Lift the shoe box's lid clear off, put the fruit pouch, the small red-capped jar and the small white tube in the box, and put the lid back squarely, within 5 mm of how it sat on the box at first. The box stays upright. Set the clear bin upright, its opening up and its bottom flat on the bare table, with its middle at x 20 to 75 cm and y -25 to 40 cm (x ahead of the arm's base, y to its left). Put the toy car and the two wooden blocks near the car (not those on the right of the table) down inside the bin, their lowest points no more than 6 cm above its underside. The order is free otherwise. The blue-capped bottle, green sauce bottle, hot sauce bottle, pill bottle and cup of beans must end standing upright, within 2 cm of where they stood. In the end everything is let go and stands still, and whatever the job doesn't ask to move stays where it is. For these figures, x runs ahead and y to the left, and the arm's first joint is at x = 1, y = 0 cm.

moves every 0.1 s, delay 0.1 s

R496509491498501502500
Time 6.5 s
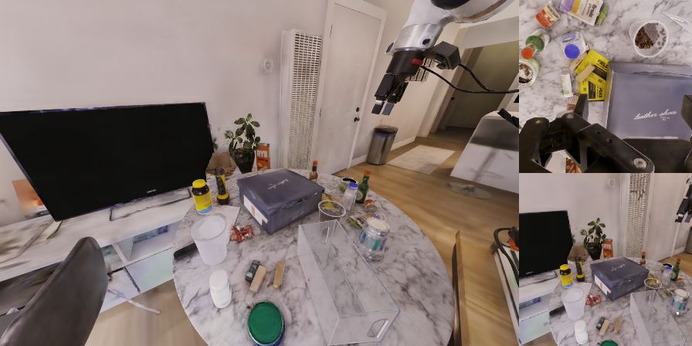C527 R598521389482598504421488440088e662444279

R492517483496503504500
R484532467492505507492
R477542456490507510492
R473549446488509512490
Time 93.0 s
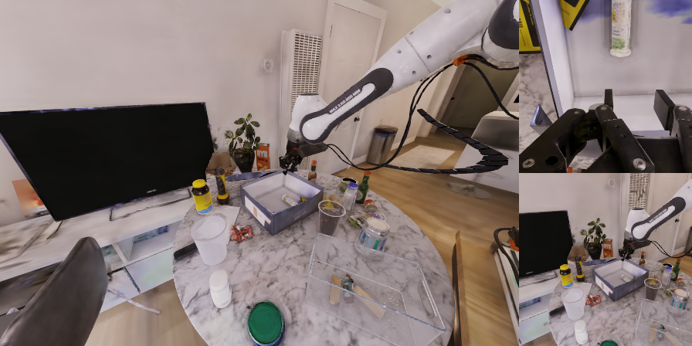C527 R534585426487597519416500446044e620475336

R573469480493509504505
R588498476492512505507
R593516475492514506500e538465472
R591524475493515507508e533471473
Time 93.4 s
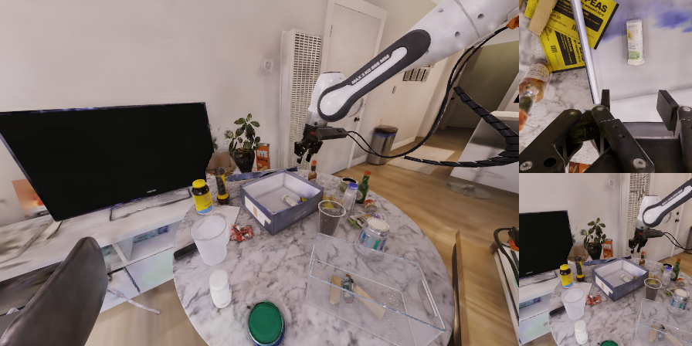C527 R553574422485598514410493458051e630463329

R588524474494515508500
R587522475495515508507
R587520477496515507500
R586519479496514507508
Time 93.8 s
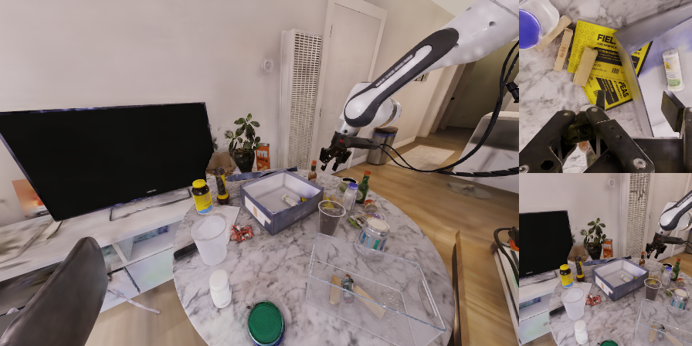C527 R584584415479597509404482480062e640456322

R583518479496514507500
R581518480496514508506
R579518482496514508500
R578518484497514508506
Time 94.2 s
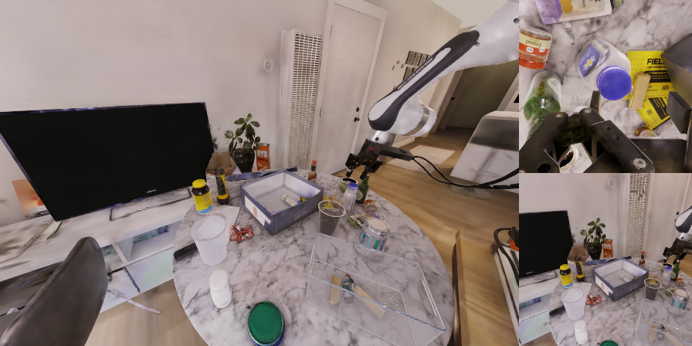C527 R611591408474596506403474500068e647453319

R578519486497514507500
R564534490497513507505
R550548494498511506500
R523553501499506505500
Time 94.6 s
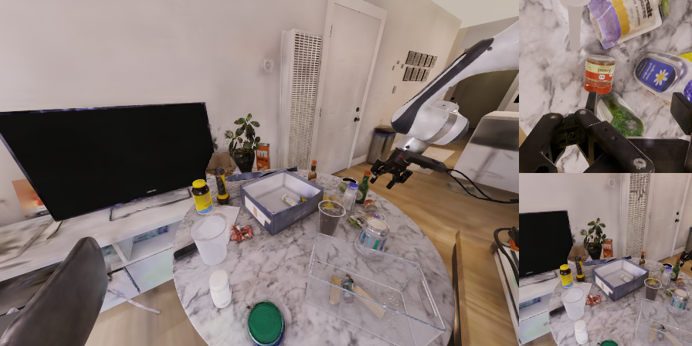C527 R632598403469595507407469517074e653453319

R502554507500501503500
R490539512e506525538
R486522517502497502500
R487509520503497502500
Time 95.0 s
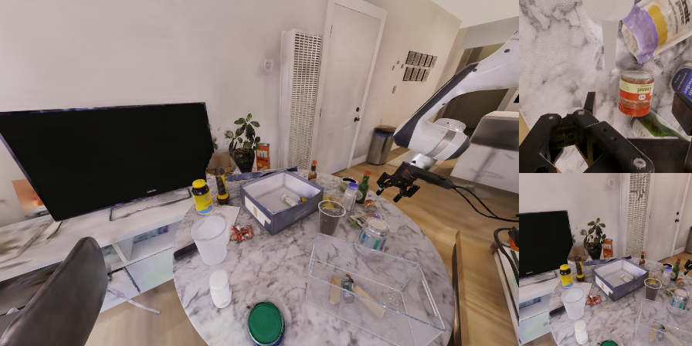C527 R638612399468595505408468523075e657458327

R491502520504497502500
R493501518503497502500
R494501516503497502500
R494502513502498501500
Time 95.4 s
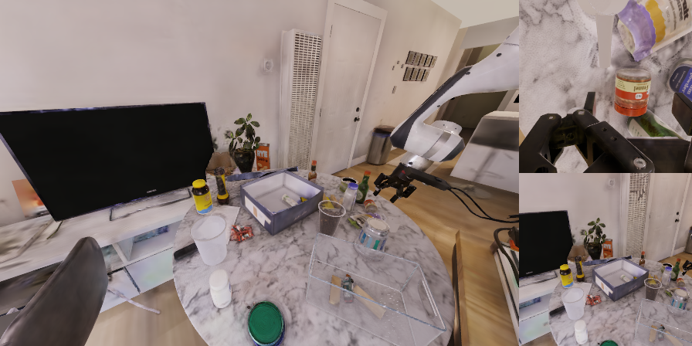C527 R636612402467594507408467522075e657459330

R495503508
R496503504
R497502501
hold
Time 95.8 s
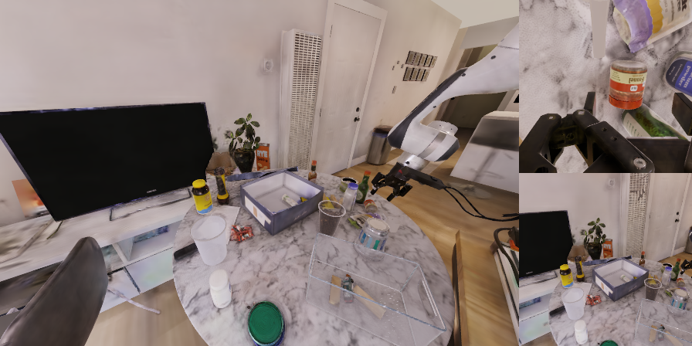C527 R635613404467594507408466520075e657460331

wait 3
R501498499
R501499499
R501499499
R501499499
R501499498
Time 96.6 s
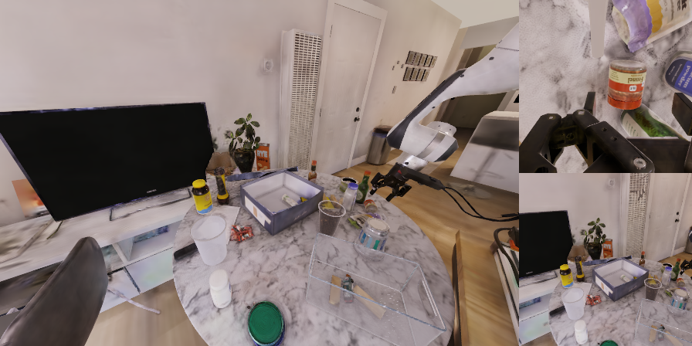C527 R635613404467594507408466520075e657461331

R501499498
R501499498
R501499498
R501499498
R501499498
R501499499
R501498499
R501498499
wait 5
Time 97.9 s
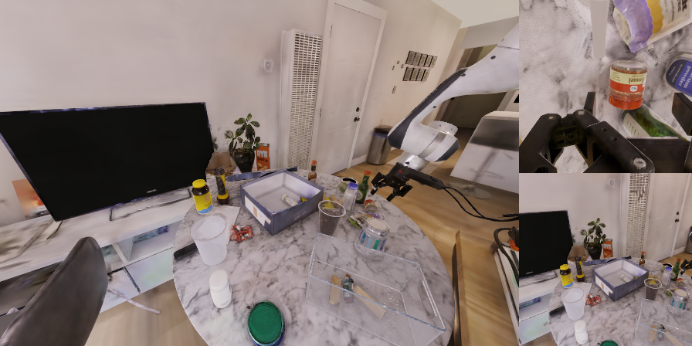C527 R635613404467594507408466520075e657461331

hold
R496508501
R494515502
R492522503500501501500
R491529504
R491532506500501500500
R491533508
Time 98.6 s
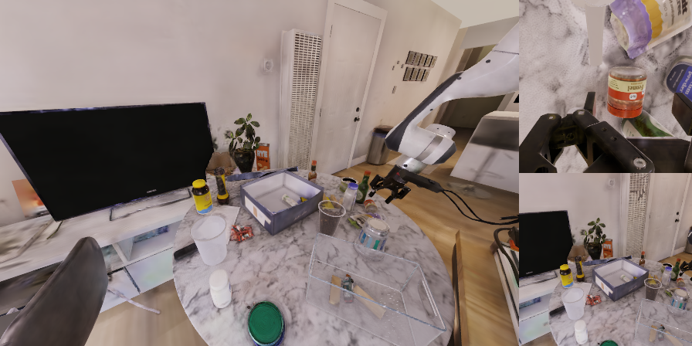C527 R633617402467594507409466522075e657463334

R492531510
R493528511
R493526511
R493525511
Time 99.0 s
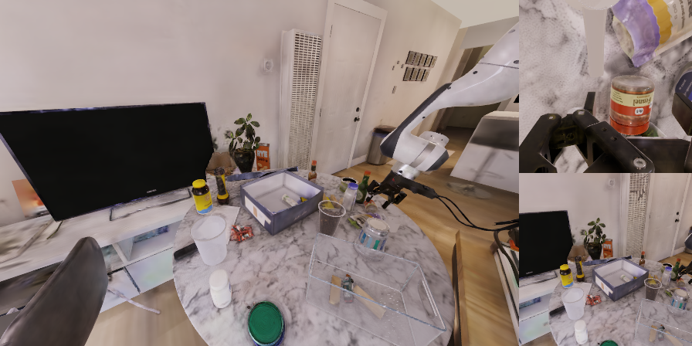C527 R631623402467594507409467523075e658467338

R495520511
R496516510
R498512509
R498509508
